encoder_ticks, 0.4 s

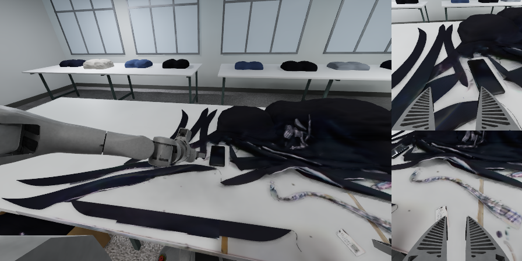R joints -154 -16 61 -137 35 -42 35, -18 -513 66, 66 4 -75, 5 -100 -1, 43. L joints 4 49 113 -114 -101 3 46, 384 50 82, 73 -25 -64, -32 -95 0, 103. Base. Camera -235 27 593, 85 1 -52, 0 -100 -2
294,1866,2744,493,2452,1566,2441,43,2089,2608,3333,748,901,2080,2568,103,0,0,2048

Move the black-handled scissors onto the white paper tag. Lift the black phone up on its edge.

371,1906,2802,459,2543,1363,2302,49,2142,2500,3283,821,880,2066,2636,104,0,0,2048
